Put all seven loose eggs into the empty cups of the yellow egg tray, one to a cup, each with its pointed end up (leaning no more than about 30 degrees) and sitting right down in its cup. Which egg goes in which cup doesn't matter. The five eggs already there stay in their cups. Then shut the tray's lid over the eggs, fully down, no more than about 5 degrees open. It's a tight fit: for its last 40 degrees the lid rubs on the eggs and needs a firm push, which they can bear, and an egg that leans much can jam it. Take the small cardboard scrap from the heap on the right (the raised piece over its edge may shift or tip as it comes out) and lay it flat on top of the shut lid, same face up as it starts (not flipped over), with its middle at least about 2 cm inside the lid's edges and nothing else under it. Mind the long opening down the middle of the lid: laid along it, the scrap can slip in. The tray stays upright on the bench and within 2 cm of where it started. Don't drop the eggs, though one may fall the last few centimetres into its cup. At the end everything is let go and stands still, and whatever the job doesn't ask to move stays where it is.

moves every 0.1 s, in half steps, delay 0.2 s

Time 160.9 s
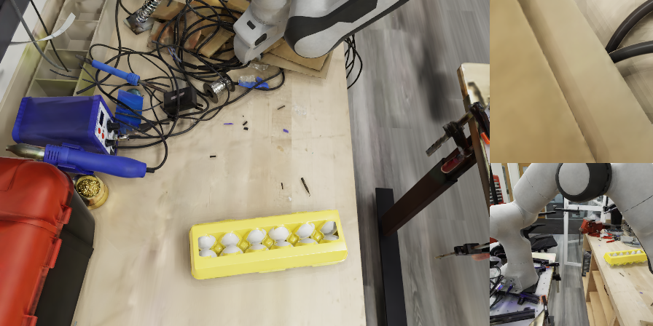C563 R519669420508597524422521440070e607556366

R533394471
R523370471
R519362470503498503500
R517388439500488503500
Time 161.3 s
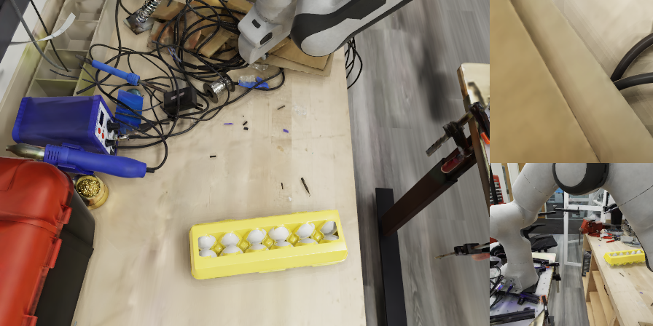C563 R522664418509597524423522440070e609551365

R516422407497480503500
R516454362494468503500
R514472331494458503500
R513476311494452505500
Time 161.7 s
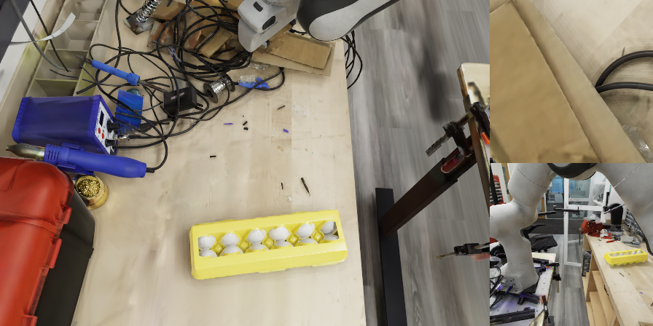C563 R521652411507597524425521437070e614542361

R514474304494448505500
R516468305494446505500
R516466308494446505500
R517464313493446507500
